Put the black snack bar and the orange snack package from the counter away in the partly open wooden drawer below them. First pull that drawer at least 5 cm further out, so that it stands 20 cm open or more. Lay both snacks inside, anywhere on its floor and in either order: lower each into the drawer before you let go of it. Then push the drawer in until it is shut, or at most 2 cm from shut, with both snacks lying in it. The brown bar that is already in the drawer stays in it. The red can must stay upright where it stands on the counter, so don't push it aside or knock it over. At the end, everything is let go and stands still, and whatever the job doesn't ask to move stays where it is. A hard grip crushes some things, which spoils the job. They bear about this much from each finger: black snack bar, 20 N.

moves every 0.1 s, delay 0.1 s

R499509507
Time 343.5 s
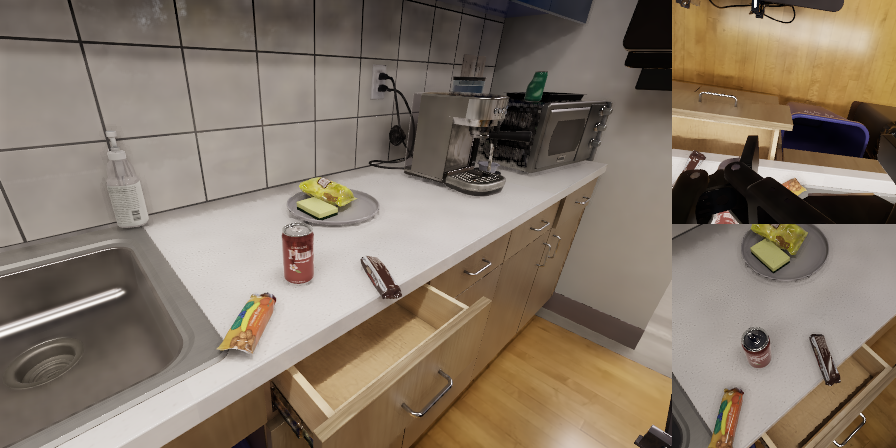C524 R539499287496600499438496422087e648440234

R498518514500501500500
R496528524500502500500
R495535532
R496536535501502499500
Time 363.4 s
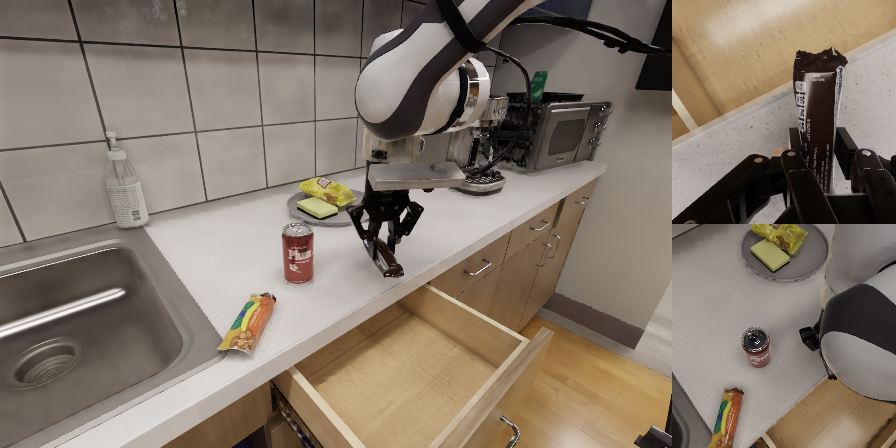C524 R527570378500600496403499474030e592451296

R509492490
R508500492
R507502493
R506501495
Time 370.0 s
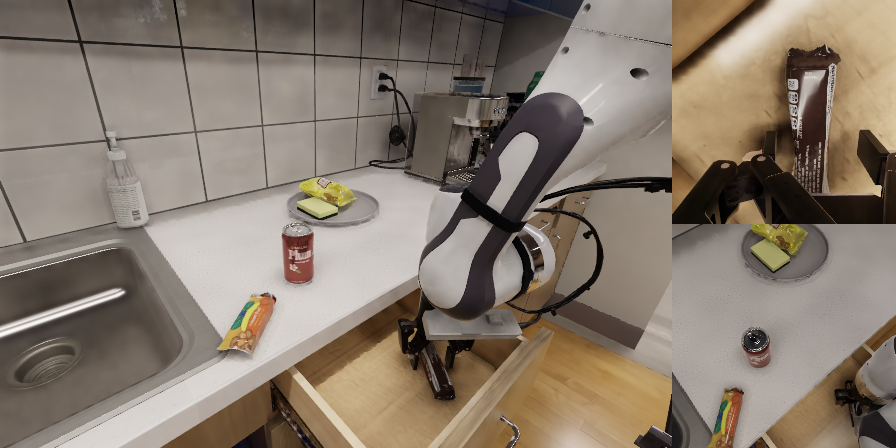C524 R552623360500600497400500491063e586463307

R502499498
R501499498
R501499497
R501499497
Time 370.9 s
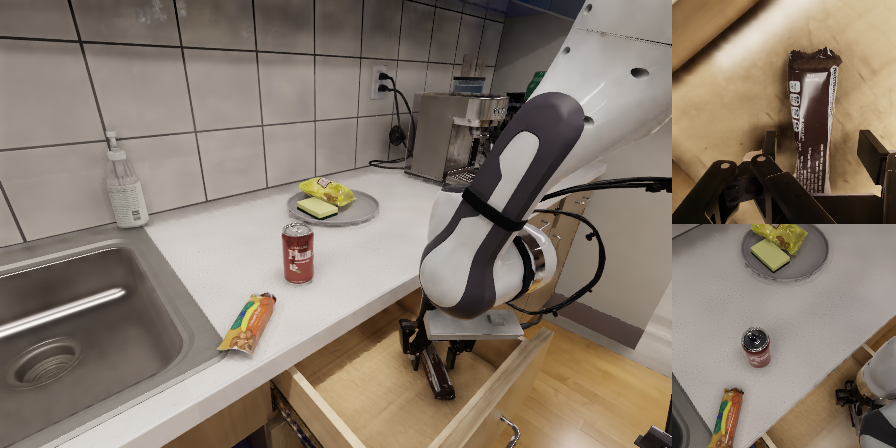C524 R552622360499600497400499491063e587462307

R501448499
R502431497
R504419495
R504414495499502499516
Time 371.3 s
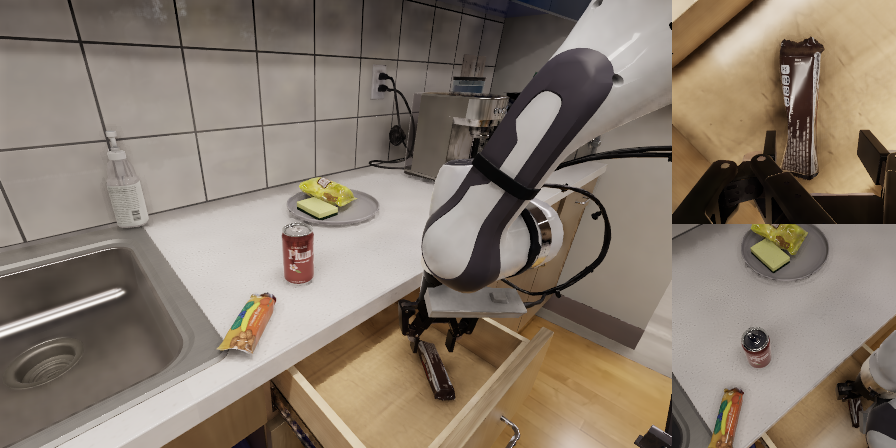C524 R550608362498600498400498492063e592454300

R504413494499503498516
R495418493500504498514
R486423492500505497500
R475443489500505496500
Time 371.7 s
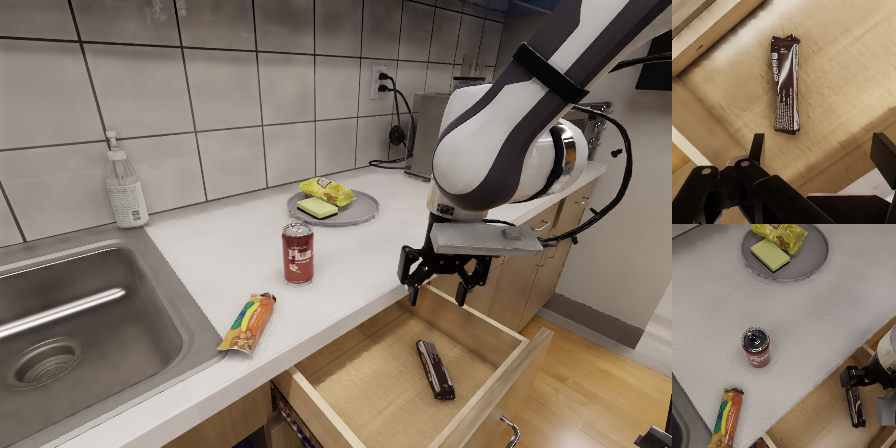C524 R548583362496600497400496494079e599444289

R467461488500506496500
R462474491500506496500
R472487496500504496500
R470494497500504496500
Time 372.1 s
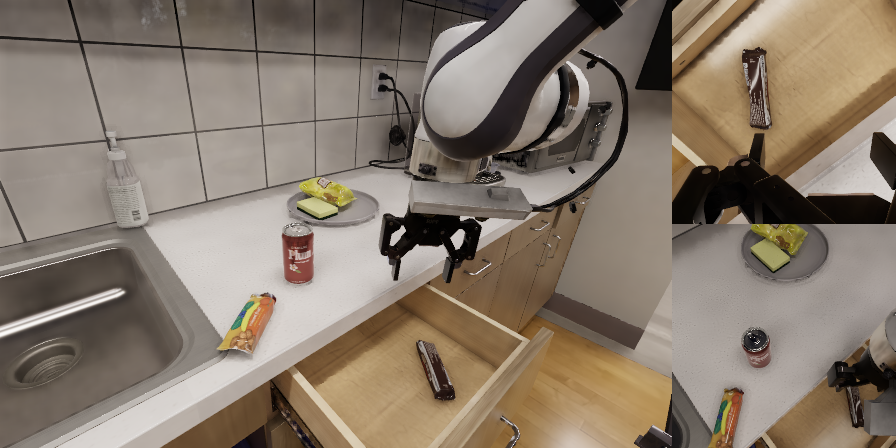C524 R537573357495600497400495498079e601440282

R467498498500504495500
R460500497500505495500
R466502499500504495500
R464503499500504495500
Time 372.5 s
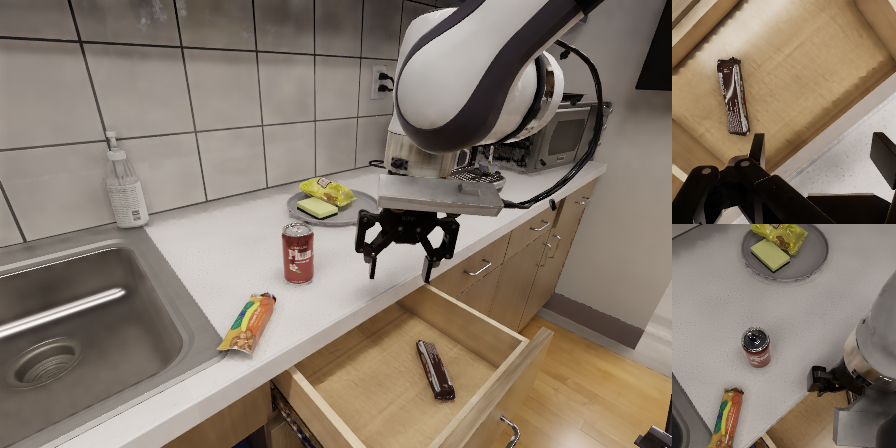C524 R527571354495600497400495500079e598441282

R462504499500505495500
R456503498500505495500
R465503500500504495500
R463503500500504495500
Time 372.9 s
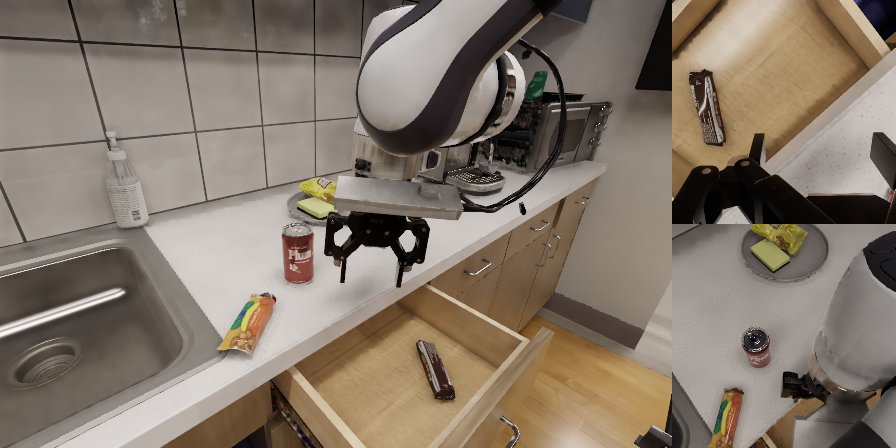C524 R516571350495600497400495503079e594444283

R461503500500505496500
R456503499501505496500
R464503500501504495500
R462504499501504495500
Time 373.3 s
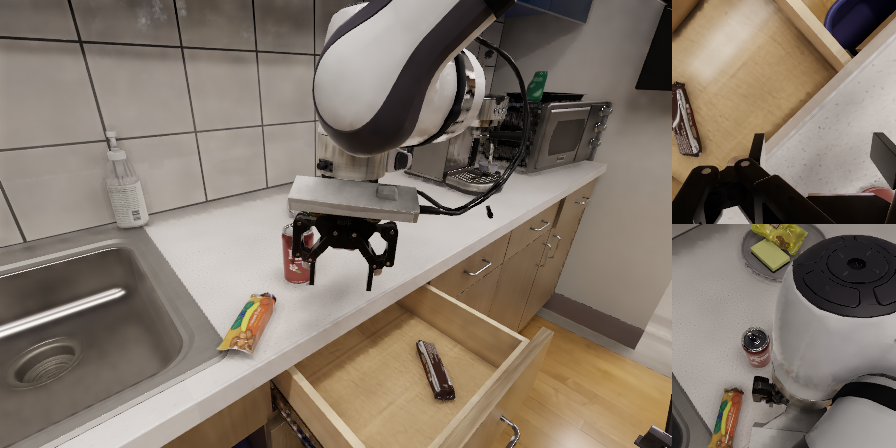C524 R505571348495600496400495506079e589447285

R460504499501505495500
R455504498501505495500
R464504500501504495500
R463506501501504495500
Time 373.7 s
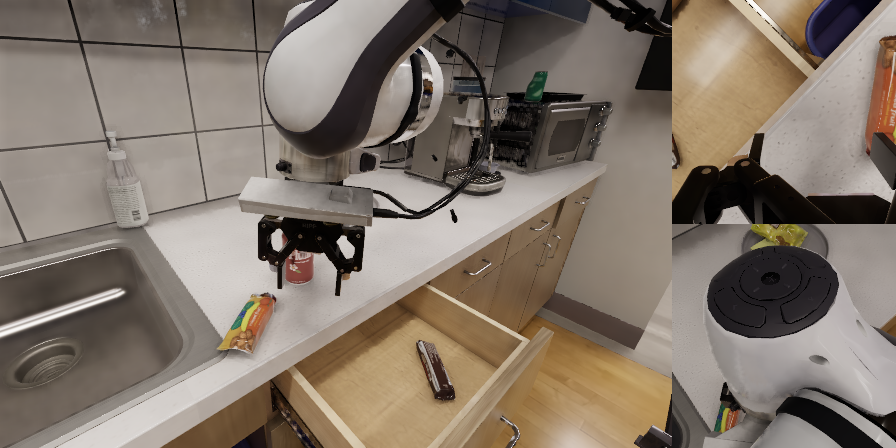C524 R493571345495600496401495509079e583450285

R465506502502504495500
R466506502502504496500
R468506501502504496500
R474506502502504495500
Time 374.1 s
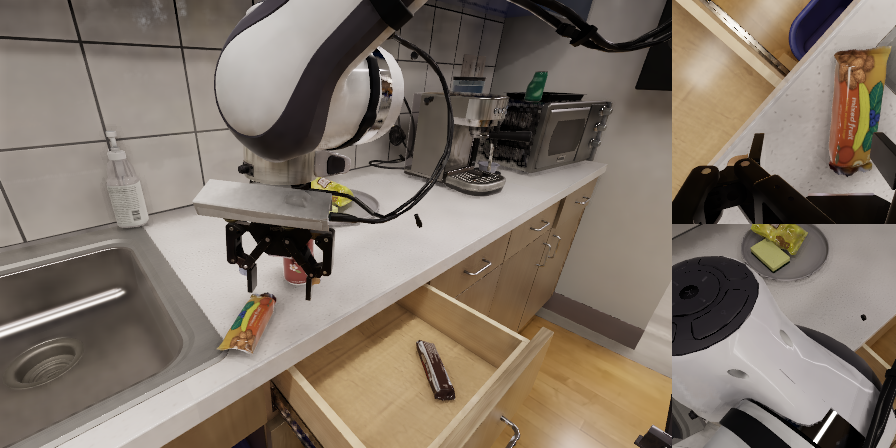C524 R484572343495600496401495511079e578454286

R479508503502503495500
R483509504502503495500
R486510505502502495500
R488510505502502495500
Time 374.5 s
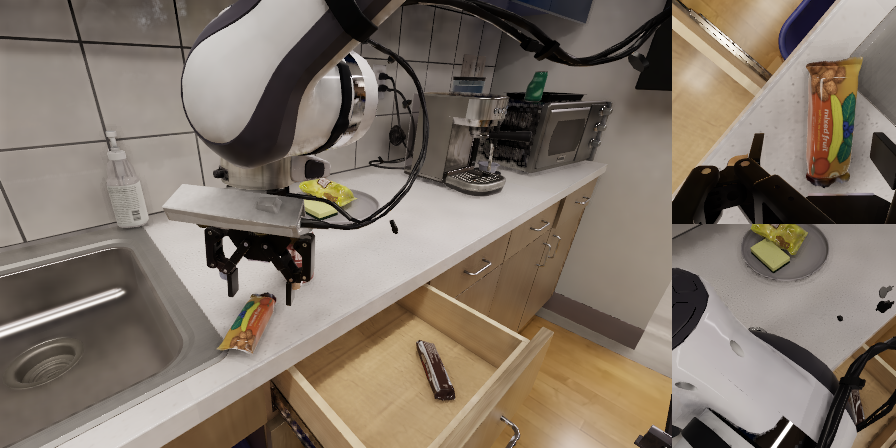C524 R479573342495600496401496513079e575457287

R489509505502502496500
R489509504502502496500
R490508504502502496500
R492506504502502496500
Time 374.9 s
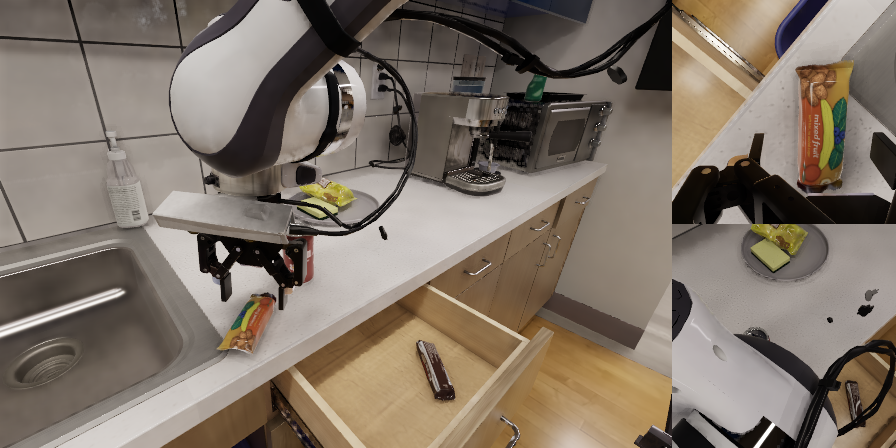C524 R477575341495600496401496513079e573459288

R494505505502502496500
R496504505502502496500
R497503505502502496500
R497503504502502496500
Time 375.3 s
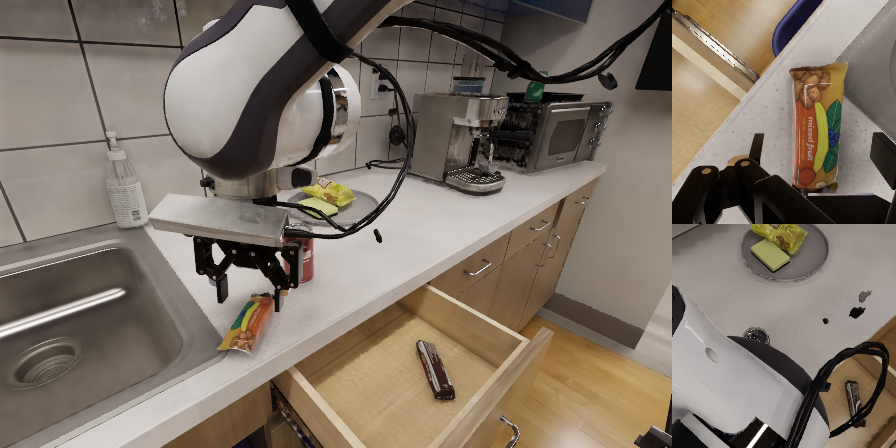C524 R476575341495600496401496513079e572460288

R497503504502502496500
R497503504502501496500
R498503503501501497500
R499502503
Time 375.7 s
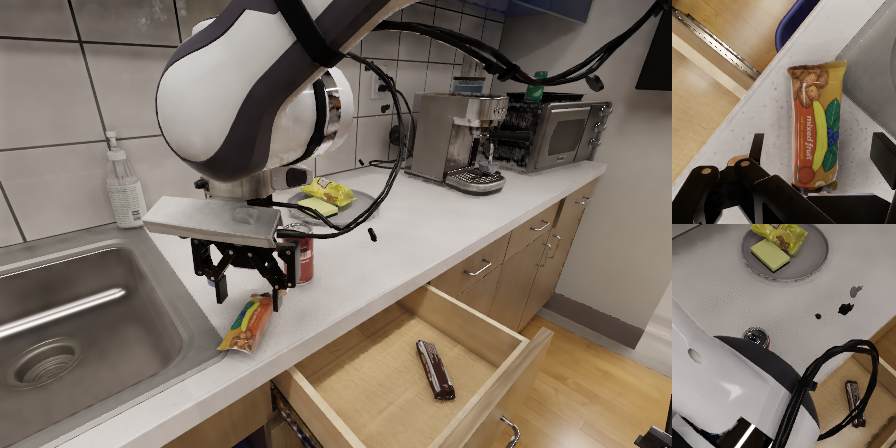C524 R475576342498600497401499514079e571461288

R500501503
R501500502
hold
R501499499
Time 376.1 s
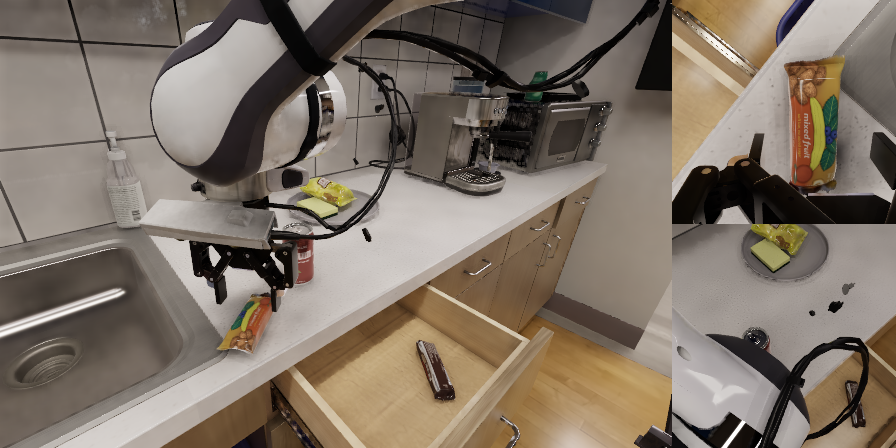C524 R475576343499600497401499515079e570463288

R501499499
R501499499
R501499499
R501499499
R501499499
R501499499
R501499499
R501499499
R501499499
R501499499
R501499499
R501499499
R500507502
R498515504500502500500
R498524505
R497532505
R495532504
R492528505
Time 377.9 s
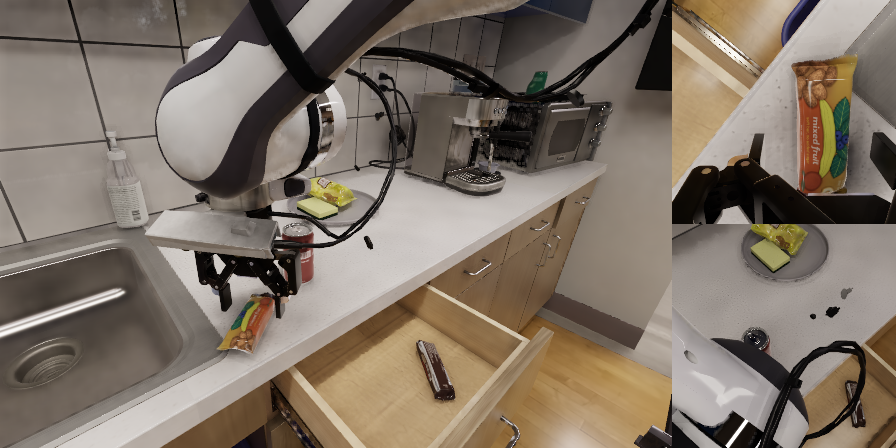C524 R477582343501600496401502515079e569464289

R490520505501502503460
R489512506502501503460
R489507506502501503460
R489505506502501503460
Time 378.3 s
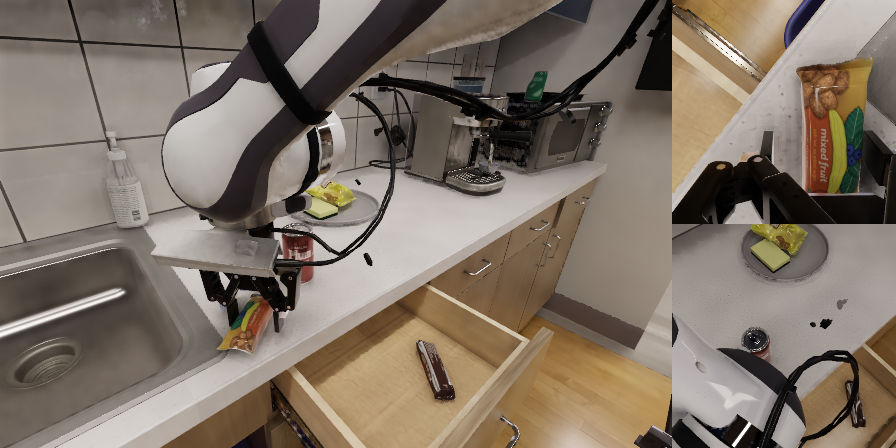C524 R477585343502600496401502516056e568466290

R490506506502501503460
R491506506501501503467
R492507505501501503471
R494507503501501502471
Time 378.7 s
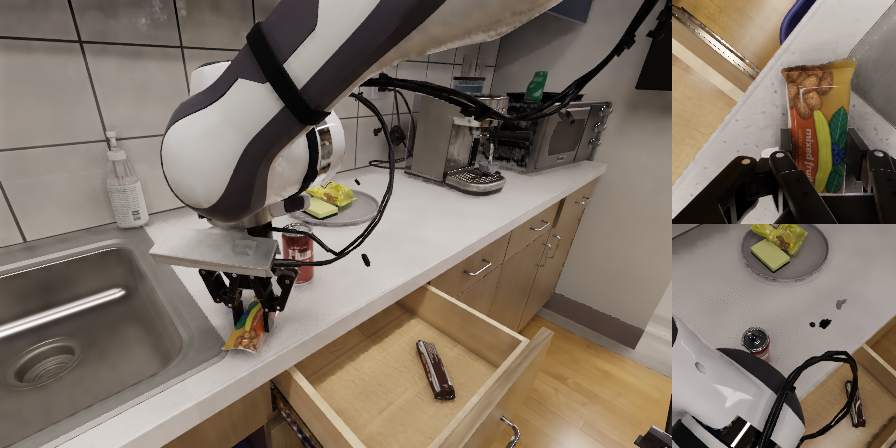C524 R475585344500600497401500516043e568466290

R496507502500501501471
R497507501
R498507500
R498507500
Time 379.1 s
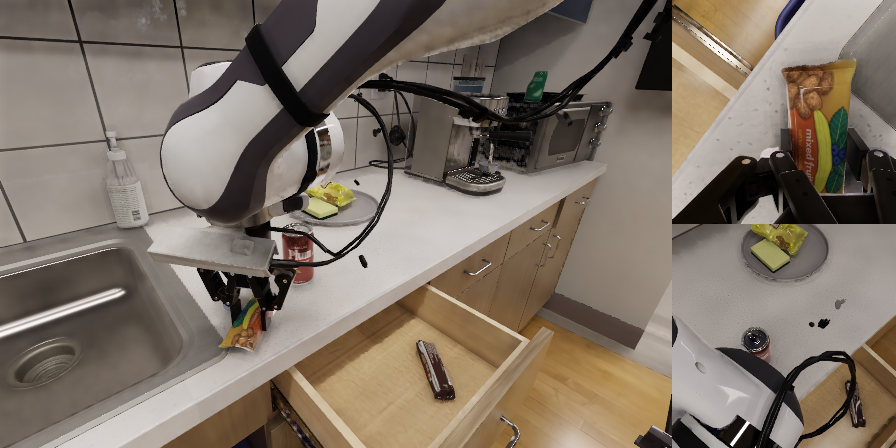C524 R475585344499600498401499516043e568466290

R499507500
R499507500
R499507500
R499507500
R499507500
R499502500
R499497499
R501482498
R502467496
R507454492
R513444486
R516454485
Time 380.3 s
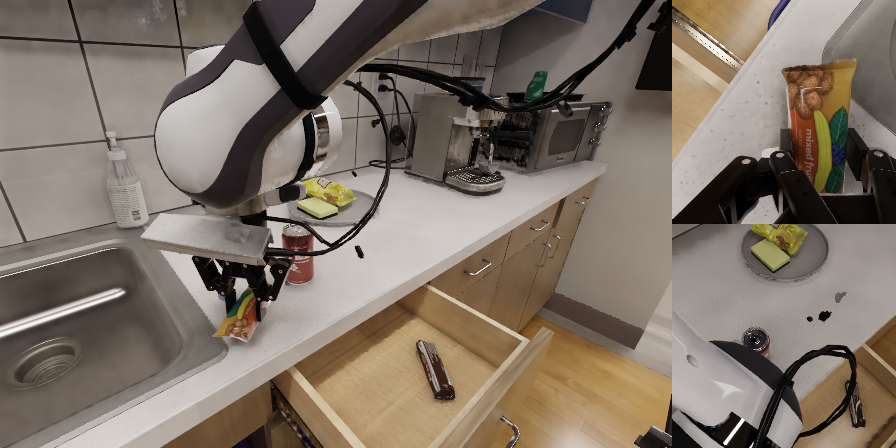C524 R472578345497600499401497517043e569464289

R517469486
R518484487498500497490
R517493489498500497490
R516495490498500497490
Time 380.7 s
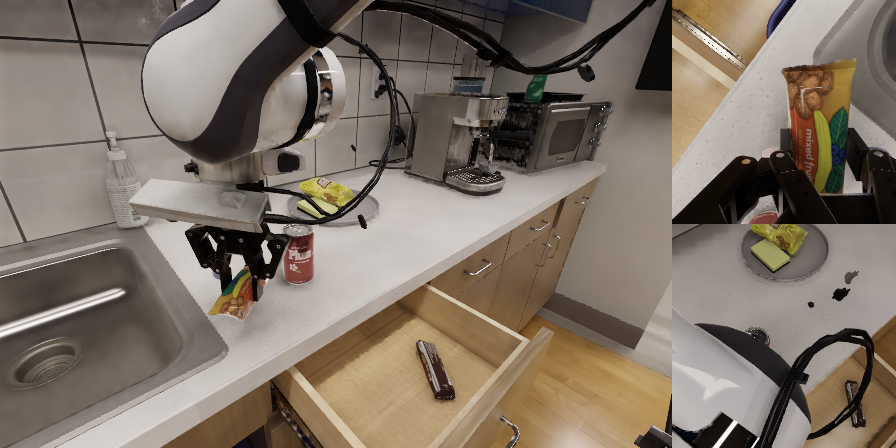C524 R473571344497600499401497517043e571460287

R515494491498500498490
R512492492
R509492494
R505494496
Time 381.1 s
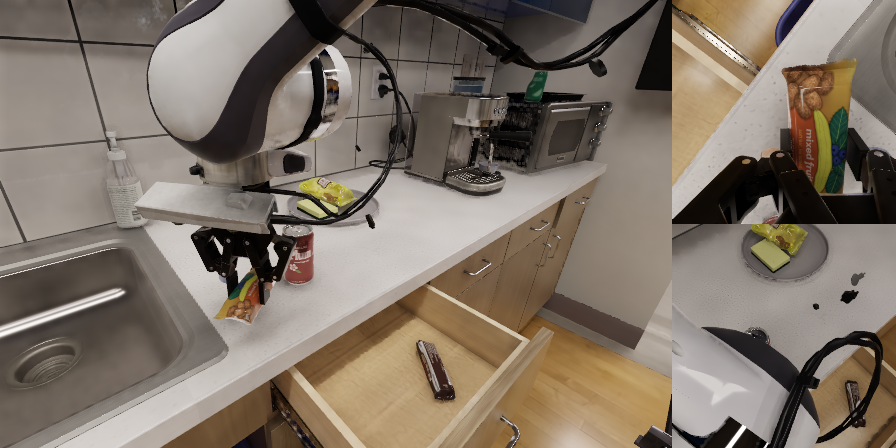C524 R476570342499600498401499517043e572459287

R502497498
hold
R498503500
R497503500
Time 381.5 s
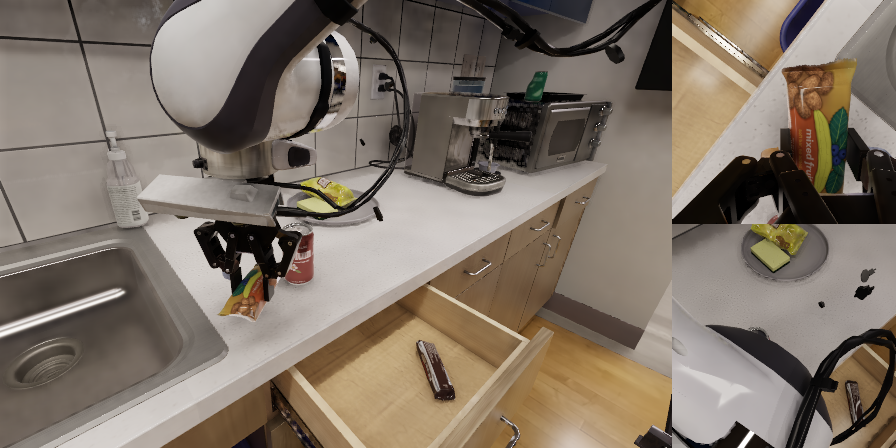C524 R477569341499600498401499517043e574457286

R497502501
R496502501
R497502501
R497502502
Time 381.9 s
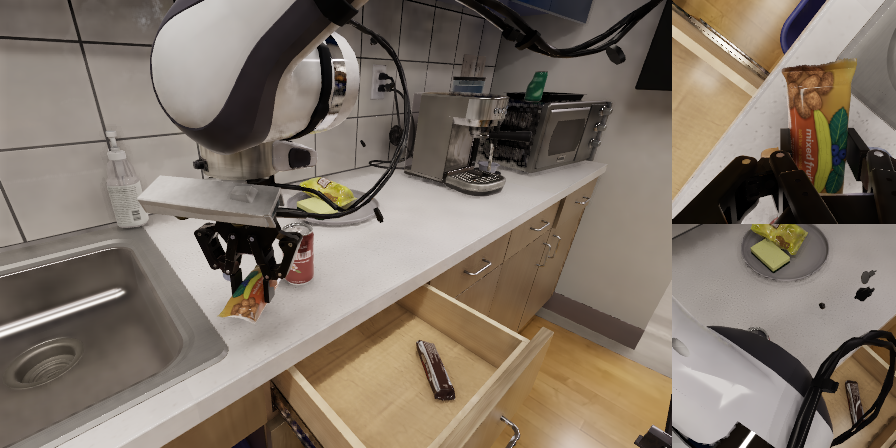C524 R477569341499600497401499517043e574458286

R497502502
R497502502
R497502502
R497501502
R497500502
R496500502
R496500502
R497500502
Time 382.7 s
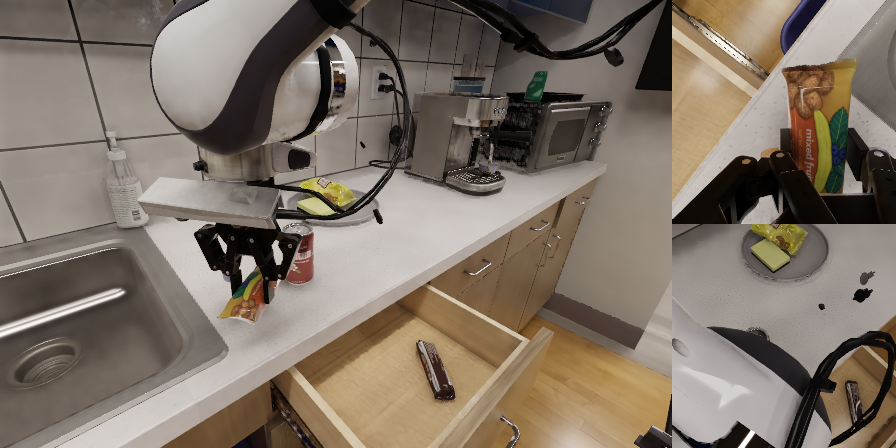C524 R477570341499600497401499517043e573458286

R498500501
hold
hold
hold
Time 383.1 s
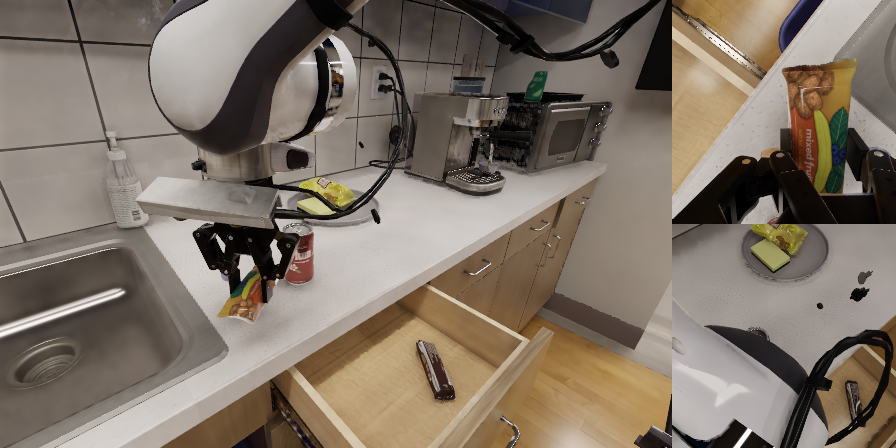C524 R477570341499600497401499517043e573458286

hold
R512500499500498500490
R524499498500496500490
R539499497500494500490
R552497495500493500490
R560494492500493500490
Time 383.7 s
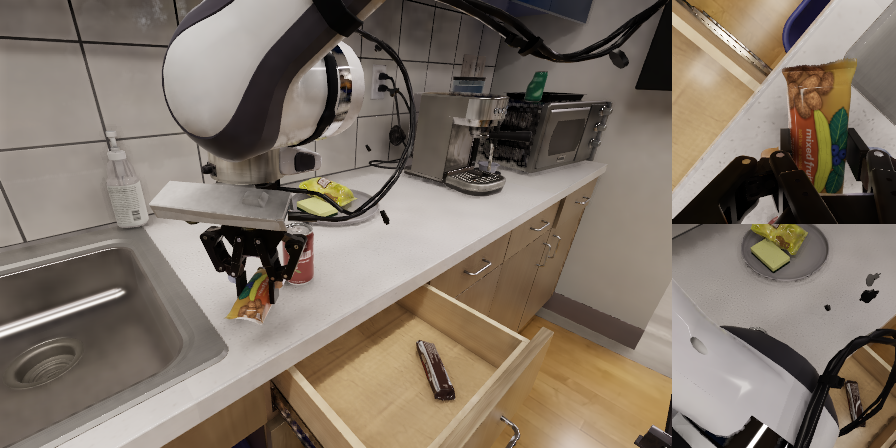C524 R481571343499600497401499511043e576456286

R564491489500492500490
R565491487500492500490
R565491486500491500490
R551492486500494500490
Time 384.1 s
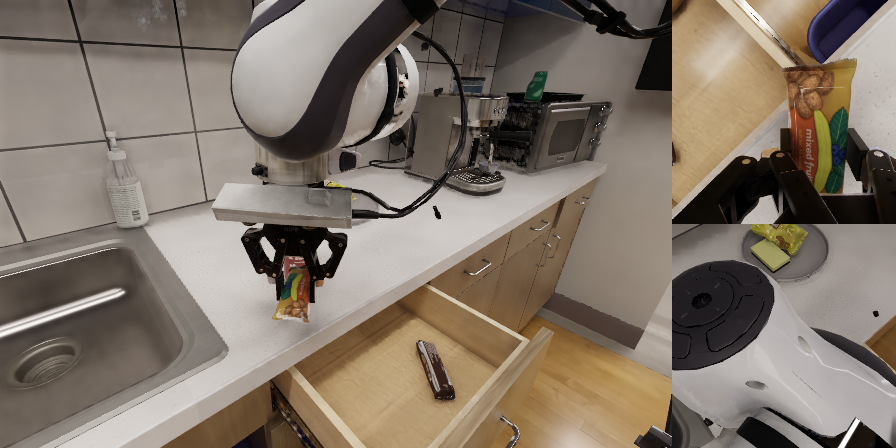C524 R496571343499600497400499503043e583450284

R551493486500494500490
R552494487500493501490
R558495487500492501490
R548495489500494501490
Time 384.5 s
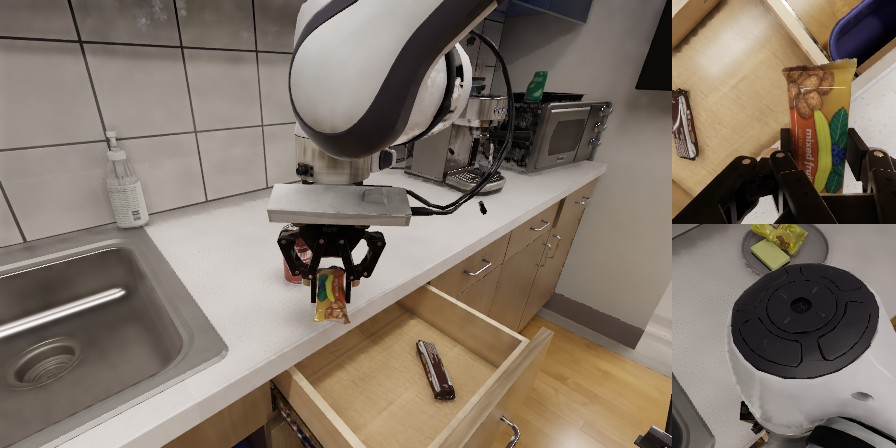C524 R508570341500600497400499496043e590445281

R548500488501494500490
R548506487501493500490
R549511487501493500490
R544522489501492500490
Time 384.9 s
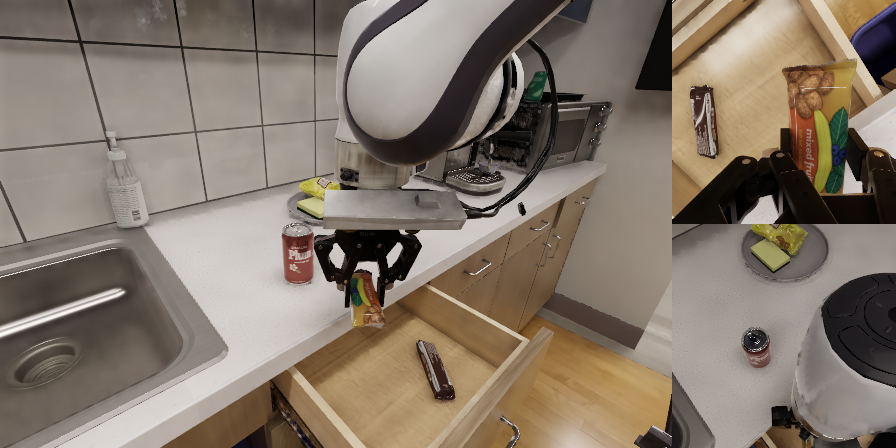C524 R519572340500600497401499490043e595442279

R537531490500492501490
R529537491500491500490
R521542492500492500490
R513547493500492500490
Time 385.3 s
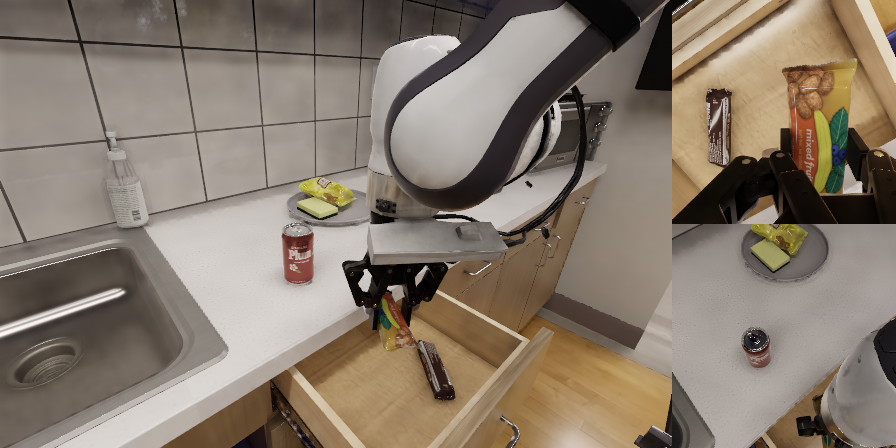C524 R527582339500600497402499482043e595442281

R508550494500493500490
R506537495500495500490
R505538495500497500490
R504538496
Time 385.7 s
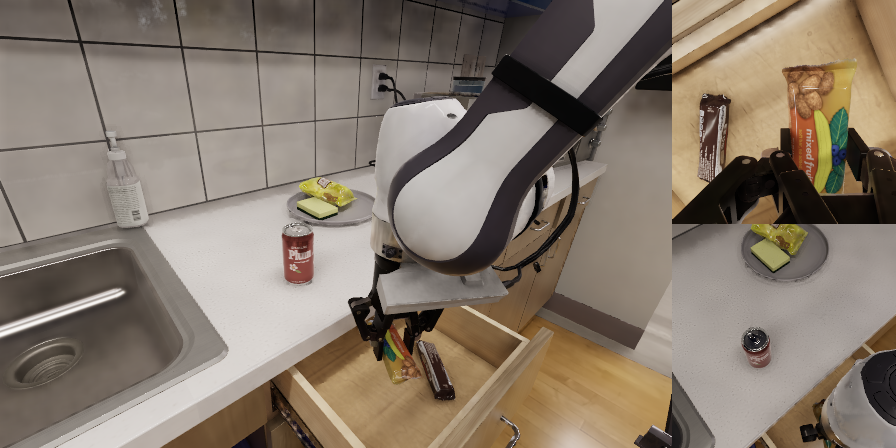C524 R528595339500600497403500477043e589447286

R503543496
R502534496
R501537497
R499539498
